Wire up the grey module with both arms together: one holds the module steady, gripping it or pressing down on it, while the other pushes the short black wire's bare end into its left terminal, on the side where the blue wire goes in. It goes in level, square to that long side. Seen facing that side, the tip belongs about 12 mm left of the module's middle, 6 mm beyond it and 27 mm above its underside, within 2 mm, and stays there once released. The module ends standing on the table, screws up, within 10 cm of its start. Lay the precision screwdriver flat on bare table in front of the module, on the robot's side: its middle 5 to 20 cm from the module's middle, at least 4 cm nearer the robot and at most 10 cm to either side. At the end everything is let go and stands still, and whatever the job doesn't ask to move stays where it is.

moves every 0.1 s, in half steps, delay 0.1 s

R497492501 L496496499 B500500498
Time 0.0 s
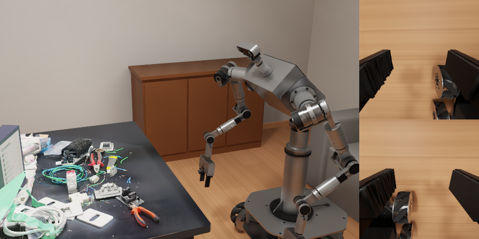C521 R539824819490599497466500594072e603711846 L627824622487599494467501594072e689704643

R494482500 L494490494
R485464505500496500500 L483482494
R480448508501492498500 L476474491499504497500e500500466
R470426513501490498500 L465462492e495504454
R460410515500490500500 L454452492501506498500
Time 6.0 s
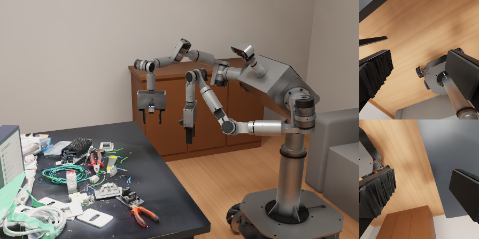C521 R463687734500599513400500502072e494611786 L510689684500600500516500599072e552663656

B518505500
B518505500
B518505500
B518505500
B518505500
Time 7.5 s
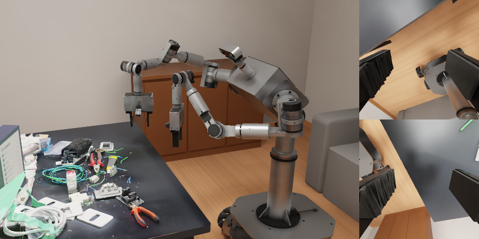C521 R448687724500599513400500502072e478611777 L495689674500600500516500599072e537663646

B518505500
B518505500
B518505500
B518505500
B518505500
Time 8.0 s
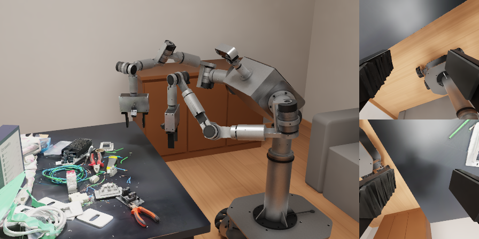C521 R442687721500599513400500502072e473611773 L490689671500600500516500599072e531663643

B518505500
B518505500
B518505500
B518505500
B518505500
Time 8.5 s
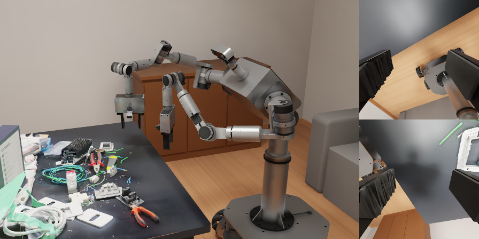C521 R438687718500599513400500502072e468611770 L485689668500600500516500599072e527663640

B518505500
B518505500
B518505500
B518505500
B518505500
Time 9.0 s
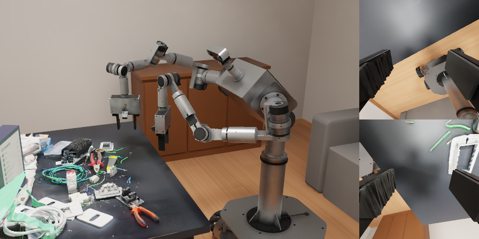C521 R433687715500599513400500502072e463611767 L480689664500600500516500599072e522663636

B518505500
B518505500
B518505500
B518505500
B518505500
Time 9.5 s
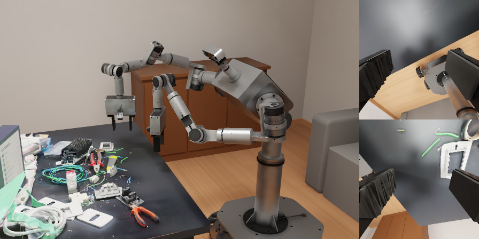C521 R427687711500599513400500502072e458611764 L475689661500600500516500599072e516663633

B518505500
B518505500
B518505500
B518505500
B518505500
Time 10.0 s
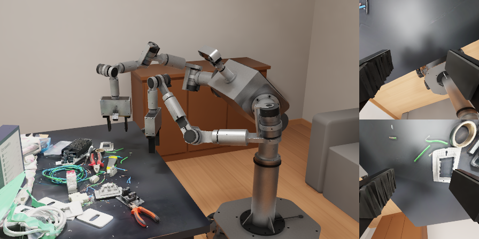C521 R422687708500599513400500502072e452611760 L469689657500600500516500599072e511663630

B518505500
B518505500
B518505500
B518505500
B518505500
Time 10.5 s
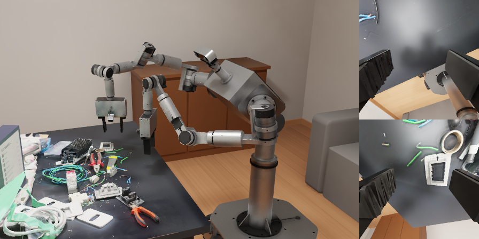C521 R417687705500599513400500502072e447611757 L464689654500600500516500599072e506663626

B518505500
B518505500
B518505500
B518505500
B518505500
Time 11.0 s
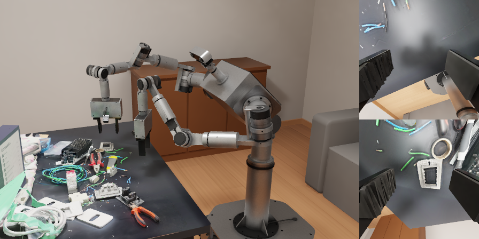C521 R412687702500599513400500502072e443611754 L459689651500600500516500599072e501663623

B518505500
B518505500
B518505500
B518505500
B518505500
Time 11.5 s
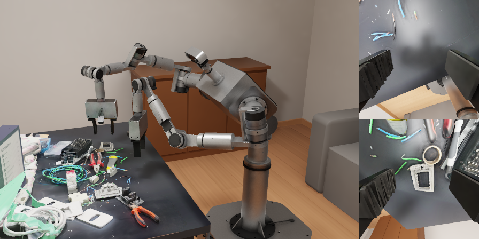C521 R407687698500599513400500502072e438611751 L454689648500600500516500599072e496663620

B518505500
B518505500
B518505500
B518505500
B518505500
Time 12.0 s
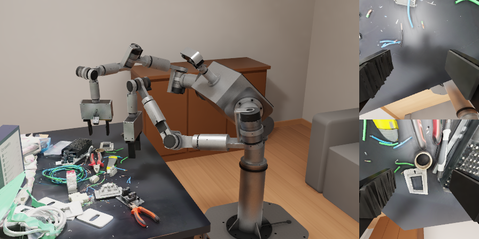C521 R401687695500599513400500502072e432611747 L449689644500600500516500599072e490663616

B518505500
B518505500
B518505500
B518505500
B518505500
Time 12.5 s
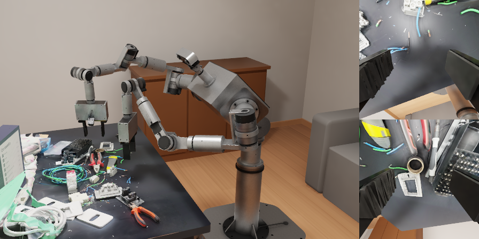C521 R396687692500599513400500502072e427611744 L444689641500600500516500599072e485663613

B518505500
B513504500
B508503500
hold
hold
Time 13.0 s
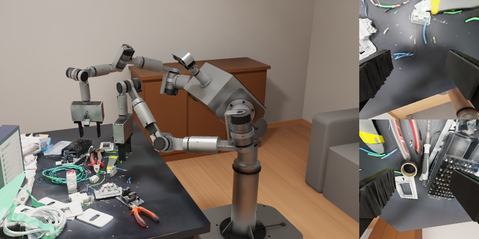C521 R393687690500599513400500502072e424611742 L440689639500600500516500599072e482663611

hold
hold
R498504499500498500460 L500504500
R497508501500498500460 L501510498
R497516501500500500478 L499520496499500502460
R496522501500502500488 L498528495499502502460
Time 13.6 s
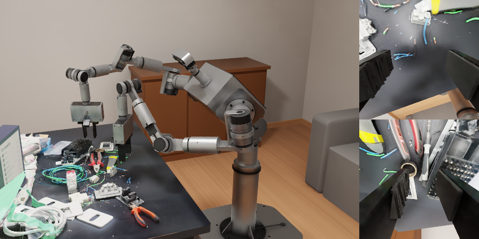C521 R393688690500599513400500501027e423612742 L440691639500600501516500599046e482665610

R494530500 L498536493500502500467e499522472
R491534501 L499542491500500500477e501524467
R492536504498502499500 L500544489498498499493
R495536502 L501544492
R496536505 L500542494
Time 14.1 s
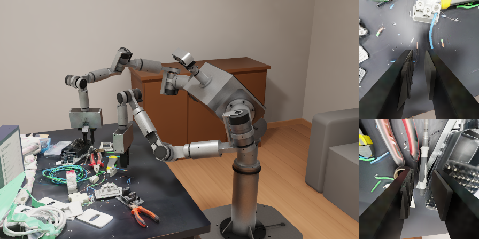C521 R391697690501599512400500502024e421616743 L440702637500600500516500599015e484671605

R496538505 L501540496
R498532506 L501536498
R501526504 L500532500e504514482
R501518503 L500520500e500506481
R501512503 L501512496
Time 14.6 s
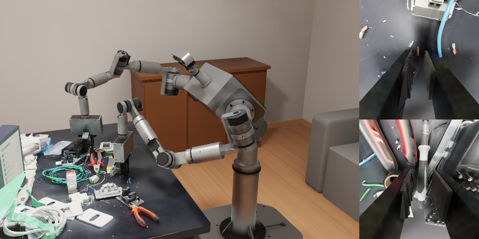C521 R391705690501599512400501502024e420619744 L440711637500600500516500599015e485676602

R499506502 L501506498
hold
hold
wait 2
R500502500 L500504500
R500502500497502501500 L500506500500502500500
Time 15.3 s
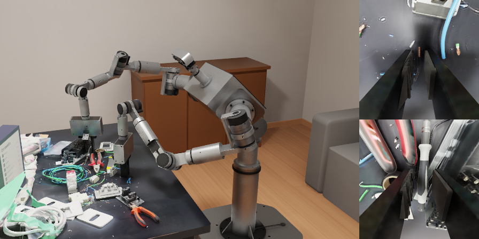C521 R391706691501599512400501502024e419620744 L440712637500600500516500599015e486677602

R497502501 L500504500
R499504502 L500504500
R500504500 L500504500
L500504500e497498486
R500504500 L500504500e497498484
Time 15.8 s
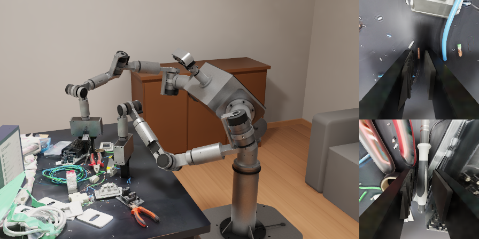C521 R390707691501599512400500503024e419620745 L440713637499600500517500599014e486677601

R500500500 L500500500
R500500500 L500500500
hold
hold
L500500500500500500486
L500500500500500500486
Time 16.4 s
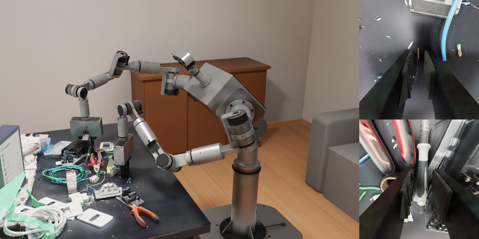C521 R390707691501599511400500503024e419620745 L440713637499600501517499599002e485677600

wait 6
L502500501
L506498502
L509498505
L513498511
L517498512
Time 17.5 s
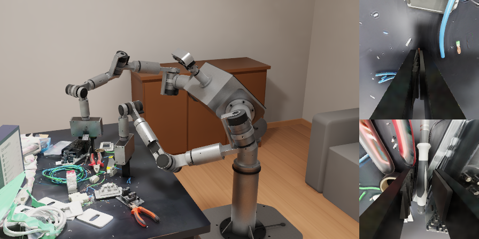C521 R390707691500599511400500503024e419620745 L442712638500600500517500599002e485677600

L514500509
L510500508e498498493
L505500504e495494490
hold
L500500500500500500514
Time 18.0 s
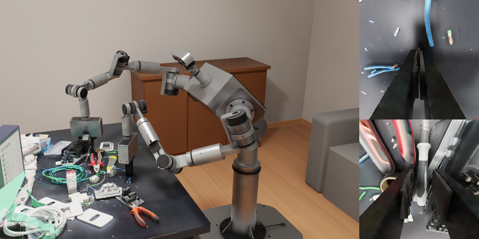C521 R390707691500599511400500503024e419620745 L444713640500600500517500599002e486678600

L502500501500502500511
L509500499500508500500
L516502497500512500500
L516502497500510500500
L514504497500510500500
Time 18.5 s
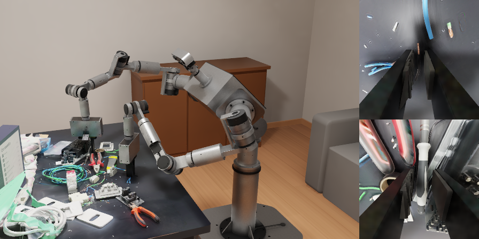C521 R390707691500599511400500503024e419620745 L447712639499600500523500597013e486679599

L507504498500506500500
Le498496489
Le495496490
hold
hold
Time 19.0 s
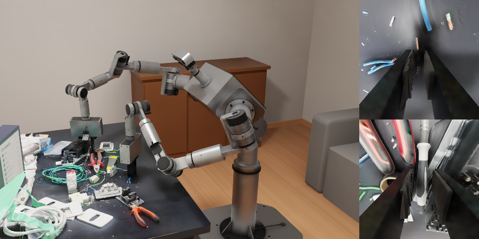C521 R390707691500599511400500503024e419620745 L447713639499600500526500597013e486679597

hold
R500502500 L502502501501500498488
R500504500 L502502501501500498488
R499508502
R499510502
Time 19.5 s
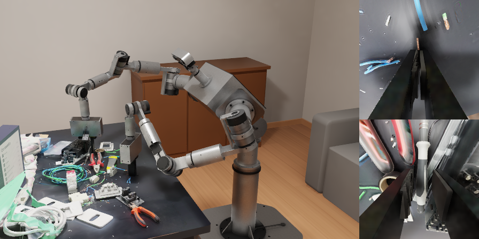C521 R390708692500599511400500503024e419620746 L447713640500600501525499597003e486679598

R502510501500502500476
R502508501500502500476
R500504500500500500484 L501496498
R500504500500500500484 L500488500
R500500500500500500484 L498474499
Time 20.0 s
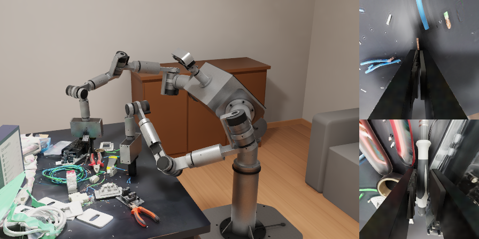C521 R390708692500599511400500504016e419620746 L447712639500600500525500597003e485677598

R500494500 L497464497
R500478500 L486458491502504501499
R501464498 L476456485502508501499
R519460490498498499490 L459464473500512500499
R538460484 L444472461499516502499
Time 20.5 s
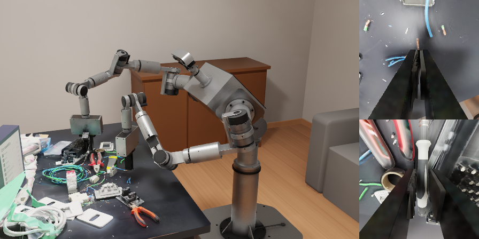C521 R391703692500599511400500504016e420617746 L442702636500600501531499595003e482670597

R566472470496496501490 L443482456499514502499
R589488458494494500490 L448490460500514500499
R604496452494492500490 L465496473500510500499
R613500451494492500490 L480498484
R614500449494492500490 L492498493
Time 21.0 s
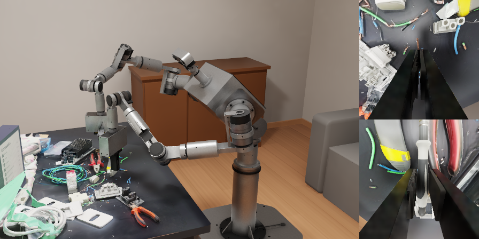C521 R419699679500600506400500499016e424611743 L430699627500600501541500591003e479662593

R614500449494492500490
R605508455496492501490e520504462
R595516460496492501490e519512460
R579530464496494499490
R563540473498496499490
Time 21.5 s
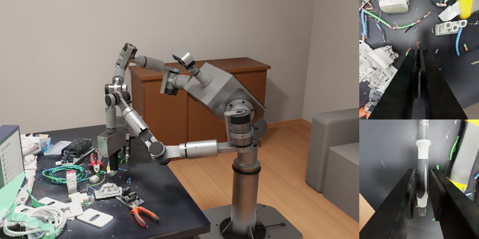C521 R443702669500600501400500493016e428611735 L430699627500600501541500591003e479661592

R547542481498496499490
R534540487
R522532493
R511522498
R504512499
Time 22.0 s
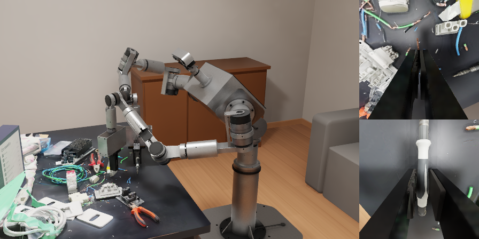C521 R451711665500600500400500492016e431614730 L430699627500600501541500591003e479661592

R500508500
R500504500
hold
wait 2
R500502500498498499514
R500502500498498499514
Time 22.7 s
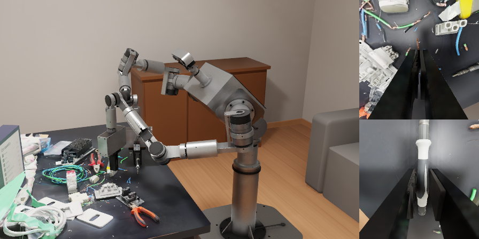C521 R451711665500600499400500492025e431615730 L430699627500600501541500591003e479661592

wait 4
R502498501
R502494501
R501480498
R499468497
R492460497492502499500 L500502500
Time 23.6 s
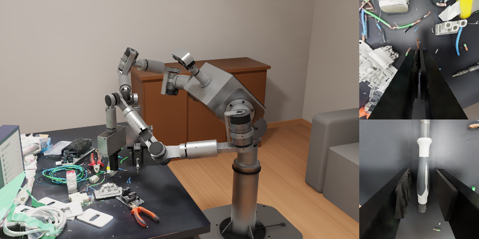C521 R451707665500600498400500491030e429612734 L430699627500600501541500591003e479662592

R487456495483502500500 L501502503
R476464496473502499500 L509508510
R469474493463502497500 L514514515
R462480495458504500500 L521520525
R461482497454504498500 L527524531501498498499
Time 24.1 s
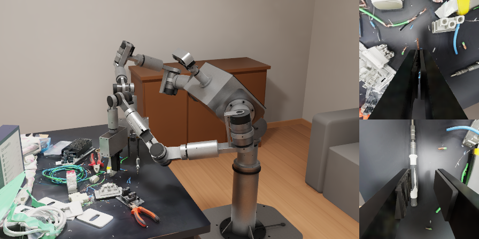C521 R445699662501595470400499493030e422609749 L433701630500600501541499591003e480664593

R460482498454502498500 L521524531
R460484498456504499500 L512522526498498499499
R461488490456504499500 L502516518
R462492486456502499500e477546577 L496510511
R466500475456502499500e479554554 L495506507
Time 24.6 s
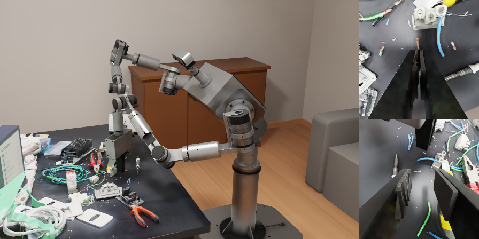C521 R434694658500572431400497496030e414615772 L436706636500600500539499592003e481667596

R469506461455502501500 L496502505
R476512460461502501500 L499502502
R482514462468502499500
R489510473479500499500
R493510485488500498500
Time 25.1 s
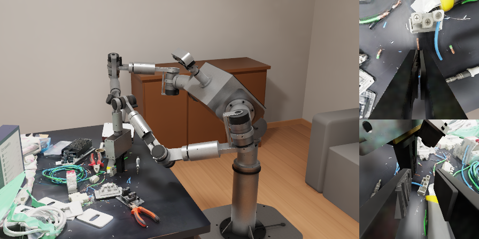C521 R428696648499545411400496499030e410632779 L435706636501600500539499592003e481667597

R498506493
hold
hold
hold
hold
R499502497500500500470
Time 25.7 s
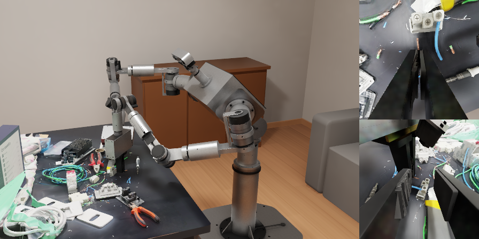C521 R428696648499543410400496499030e409637780 L435706636501600500539500592003e481667597

R498504495500500500470
R495508490
R495512483500502500500
R495516483
R497518486500502500500
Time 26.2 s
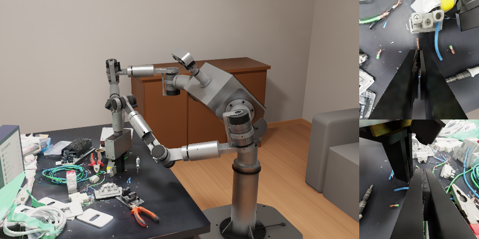C521 R426699644498543410400496501000e409640777 L435706636501600500539500592003e481667597

R496518492 L497502501
R499518497 L496502501
R499516504 L496502499
R502516507 L496500501
R501514504
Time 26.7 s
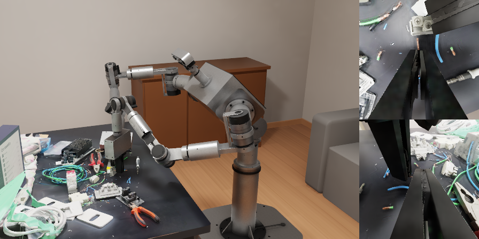C521 R426702644497542409400496501000e409643777 L434706637501600500539499592003e481666598

R501512504 L497502501
R501510504 L500502500
R501508504
R501508503
R501506503
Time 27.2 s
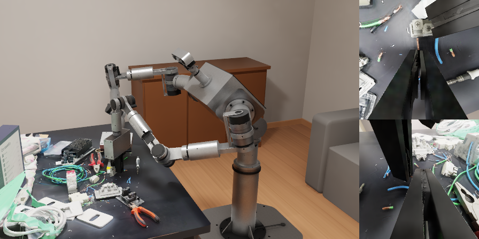C521 R426702644498541409400496501000e409645777 L434706637500600500539500592003e480666598

R501506503
R499508502
R499508502
R501506503
R501506503
R499508502
R501508503 L500502500502502501499
R501506503 L497502501
R499506502 L497502501
R499508502 L497502501
R501508503 L497502501
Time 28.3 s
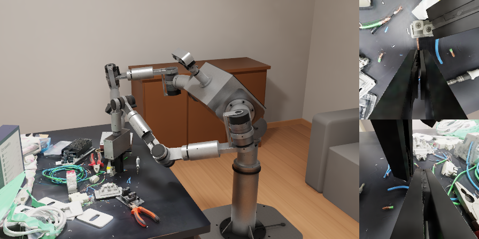C521 R426702644498541409400496501000e409645777 L433706637500600501540499592003e480666598

R501506503 L495502502
R501506503 L495504502
R501508503 L497502501
R502508501 L497502501
R499506502 L495502502
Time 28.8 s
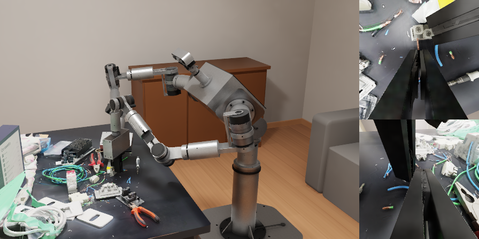C521 R426702644497541409400496501000e409645777 L433706637500600501540499592003e480665598

R499506502 L496502501
R501508503 L497502501
R501508503 L497502503
R501506503 L497502503
R501508503 L496502501
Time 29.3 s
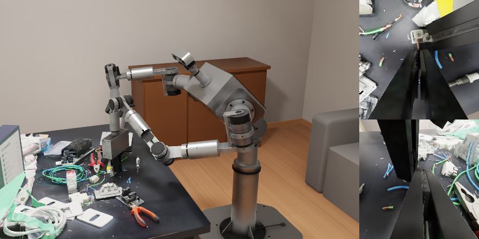C521 R426702644497541409400496501000e409645777 L432706637500600501540499592003e480664599

R499508502 L496504501e496492492
R499506502 L497504503
R501506503 L496502501
R501508503 L496502501
R499508502 L497502501
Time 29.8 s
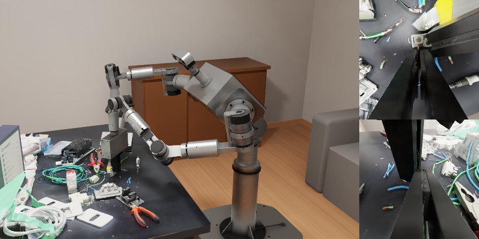C521 R426702644497541409400496501000e409645777 L431706638500600501540499592003e480662598

R499506502 L497502501
R501508503 L495504502
R501508503 L495502502
R499506502
R499508502
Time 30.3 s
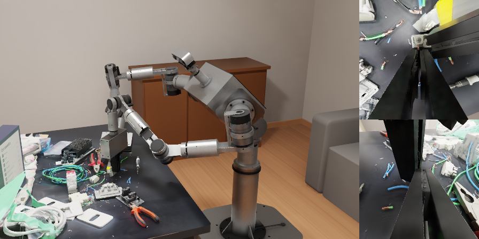C521 R426702644497541409400496501000e409645777 L430706638501600501541499591003e480662599

R501508503
R501508503
R501508503
R501508503
R499508502
R499508502
R501506503 L500504500500500500514
R501506503 L500504500500500500510
R499508502
R501508503
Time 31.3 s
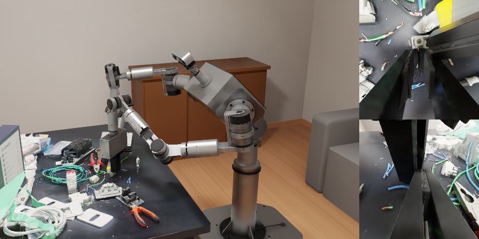C521 R426702644497541409400496501000e409644777 L430706638500600501540499591013e479661599

R501508503
R499508502
R499508502
R501508503
R502506501 L500500500
R502504501 L500494500
R500498500 L500484500
R501492498 L501474498
R499482502 L498462495500500500540
R500474506 L495456490500500500540
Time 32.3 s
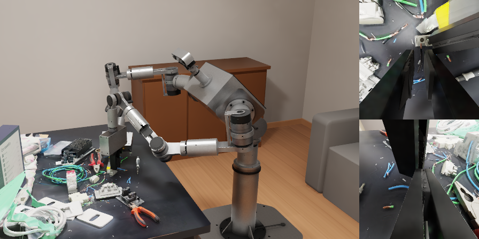C521 R426701644497543410400497501000e409642778 L429700637500600500540500592039e479658599

R500468523500502500540 L494456487500500500534
R499464538500502500540 L494460487500500500519
R501472545500500500540 L495474492
R506478547499498502533 L495484492
R500488534500500500514 L499494497
